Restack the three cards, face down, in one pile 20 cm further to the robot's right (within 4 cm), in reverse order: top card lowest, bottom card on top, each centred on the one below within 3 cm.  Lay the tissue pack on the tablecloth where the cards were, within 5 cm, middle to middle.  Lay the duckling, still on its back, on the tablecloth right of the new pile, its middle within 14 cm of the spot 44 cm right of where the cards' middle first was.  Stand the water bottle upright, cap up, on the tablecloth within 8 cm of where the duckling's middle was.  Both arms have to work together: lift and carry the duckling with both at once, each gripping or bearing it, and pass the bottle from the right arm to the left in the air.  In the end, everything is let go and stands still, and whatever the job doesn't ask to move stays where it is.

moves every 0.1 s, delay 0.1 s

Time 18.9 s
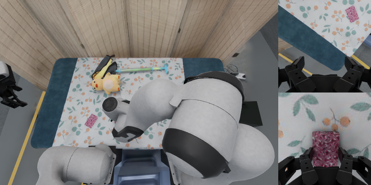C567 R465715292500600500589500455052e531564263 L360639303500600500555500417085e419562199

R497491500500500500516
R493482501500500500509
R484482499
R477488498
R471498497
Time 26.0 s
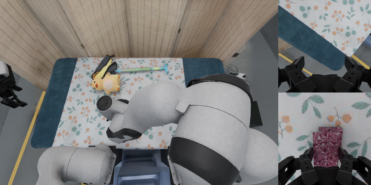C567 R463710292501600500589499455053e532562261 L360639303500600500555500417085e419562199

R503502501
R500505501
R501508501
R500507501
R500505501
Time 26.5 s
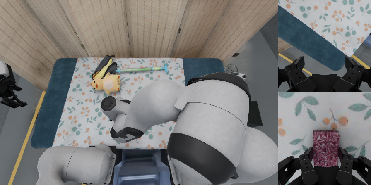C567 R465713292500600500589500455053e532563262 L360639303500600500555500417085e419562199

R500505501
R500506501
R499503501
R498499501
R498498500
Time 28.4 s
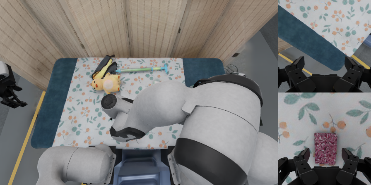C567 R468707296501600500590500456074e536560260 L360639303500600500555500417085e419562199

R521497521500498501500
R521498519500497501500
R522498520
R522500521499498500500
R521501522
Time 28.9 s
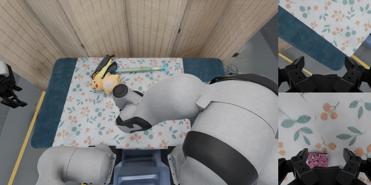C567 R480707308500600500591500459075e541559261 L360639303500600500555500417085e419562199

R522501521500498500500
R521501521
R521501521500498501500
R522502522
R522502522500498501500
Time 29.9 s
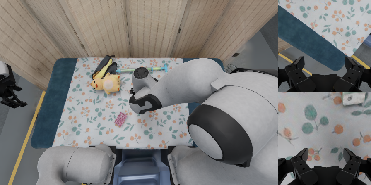C567 R501707329500600501593500463075e547560267 L360639303500600500555500417085e419562199

R520502522
R521501522500498501500
R521501522
R521502521500498501500
R520502522
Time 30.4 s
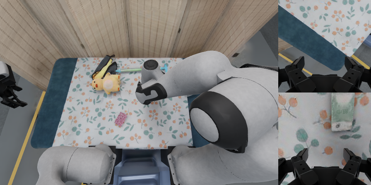C567 R514708342500600501594500467075e551562272 L360639303500600500555500417085e419562199

R520502522499498500500
R519501520
R515501517
R512501513
R506501506
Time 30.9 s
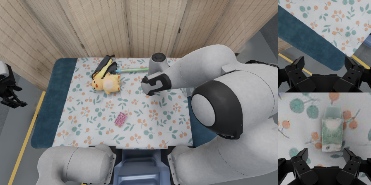C567 R522709350500600500595500468075e553563276 L360639303500600500555500417085e419562199

R505500506500499500500
R505500506
R507501507
R507501506500499501500
R505501505
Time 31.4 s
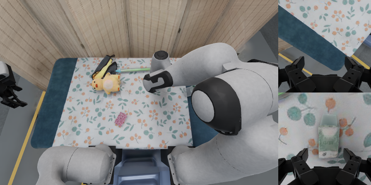C567 R525709353501600500595500469075e554564277 L360639303500600500555500417085e419562199

R505500506
R504501505
R503501504
R501501502
hold
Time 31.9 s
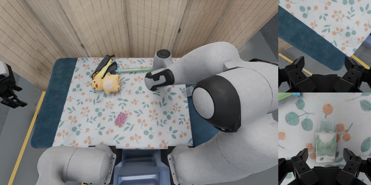C567 R527709355500600500595500470075e555565278 L360639303500600500555500417085e419562199

hold
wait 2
R500505498
R500510497500502500500
R500512497
R500510499
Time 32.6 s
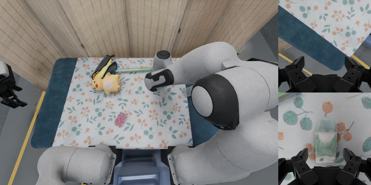C567 R526712354500600500595500468075e554566280 L360639303500600500555500417085e419562199

R501507500
R501507501
R501507501
R500507501
R500504500500500500460
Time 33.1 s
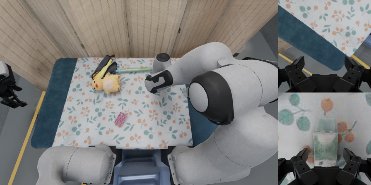C567 R526716354500600500595500468073e554567282 L360639303500600500555500417085e419562199

R500501501500500500460
R500499501500500500460
R501499500500500499460
R501500499500500499463
R501500500500500500472
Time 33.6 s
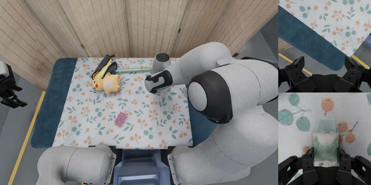C567 R526716354500600500595500468044e554568282 L360639303500600500555500417085e419562199

R500501500500500500473
R500501500500500500473
R500501500500500500473
hold
R499490499
R498480498
R491475494500499500490
R484478489500498500490
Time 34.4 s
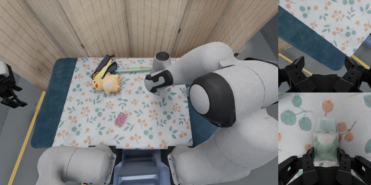C567 R525710354500600500595500469044e554566279 L360639303500600500555500417085e419562199

R477489485500497500490
R475492484500496500490
R475494483500495500490
R475495484500495500490
R475498484500496500490
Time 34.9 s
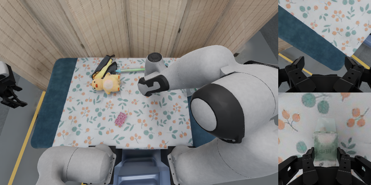C567 R511706345500600500597500477044e551562273 L360639303500600500555500417085e419562199

R474499484500497500490
R475499484500497500490
R475498484500497500490
R475498485500497500490
R475498485500497500490
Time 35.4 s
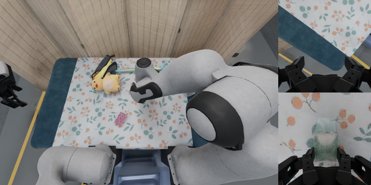C567 R498706337499600500599500483044e547562271 L360639303500600500555500417085e419562199

R475498484500497499490
R474499484500497499490
R474499485501497500490
R474499486500497500490
R475499486500498500490
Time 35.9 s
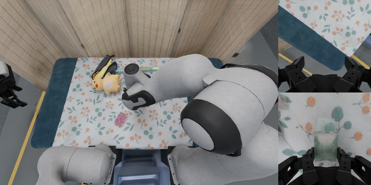C567 R484706329500600500599500489044e543562270 L360639303500600500555500417085e419562199

R473499485500498500490
R473499485500497500490
R475499485500497499490
R475499486500497499490
R474499486500497500490
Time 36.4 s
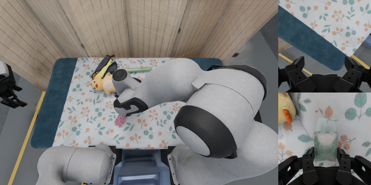C567 R472706321500600500600500494044e538564270 L360639303500600500555500417085e419562199

R473499485500497500490
R474499486500497500490
R474499485501497499490
R474499485500497499490
R474499485500497499490
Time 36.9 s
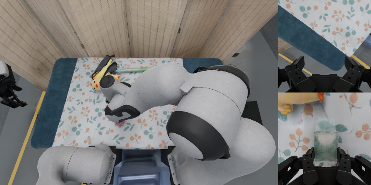C567 R459706313500600500600500500044e533565269 L360639303500600500555500417085e419562199

R473499486500497500490
R474499486500497500490
R474500485500497500490
R474499486500497500490
R474499486501497500490
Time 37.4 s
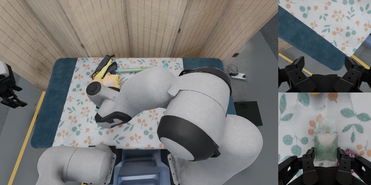C567 R444706304499600500600501507044e527569270 L360639303500600500555500417085e419562199

R474499485500497499490
R473499485500497499490
R473499486500497499490
R474499486501497500490
R474499485500497500490
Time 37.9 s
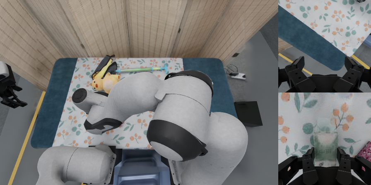C567 R431706296500600500599500513044e520573270 L360639303500600500555500417085e419562199

R473499485500496500490
R474501487500496499490
R475503487500496499490
R485502492
R488504494
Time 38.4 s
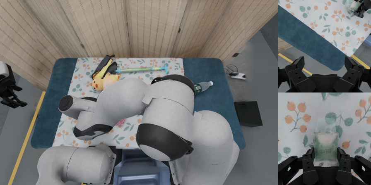C567 R420708289500600499598500519044e514577270 L360639303500600500555500417085e419562199

R489505495
R486508493
R491504496
R497504501
R499505502
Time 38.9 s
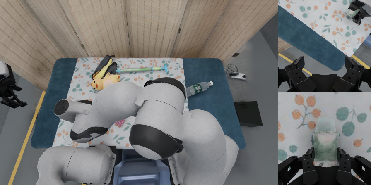C567 R416711287500600499598500519044e511581270 L360639303500600500555500417085e419562199

R498508500
R497507500
R498505500
R498505500
R498506500
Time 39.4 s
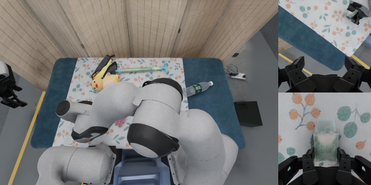C567 R416715287501600499598500519044e509583271 L360639303500600500555500417085e419562199

R498503501
R498499501
R499498501
hold
hold
R499499501501500500531 L504502502500501500500
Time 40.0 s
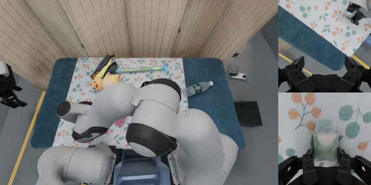C567 R415716287500600499598500519044e509583271 L360639303500600500555500417085e419562199

R499499501501500500531 L507505505
R500488500500500501530 L514509510500503500500
R500478500500500501522 L517512513500504500500
R505472505499502501514 L519514514500505500500
R508476510498503502506 L518514514500504500500
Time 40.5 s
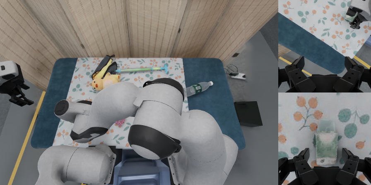C567 R415708288499600501598501518075e512580270 L367643308500600500550500413085e418562200

R512483518497505504500 L517513514501504500500
R514486522497505505500 L517513514501504500500
R515488522496507506500 L518513514500504500500
R514490521495509507500 L518514514500504500500
R515492522495508506500 L518513515500504501500
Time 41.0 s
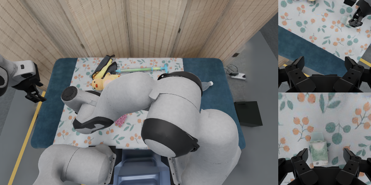C567 R421701299490599496599510505075e520574272 L376650314501600500543500410085e416561204

R516493523496506505500 L518513514500504501500
R514492522497505505500 L518513513500504500500
R514492523498505505500 L518513514501504500500
R515493523497505505500 L517514514501504500500
R515492523497506504500 L518514514500504500500
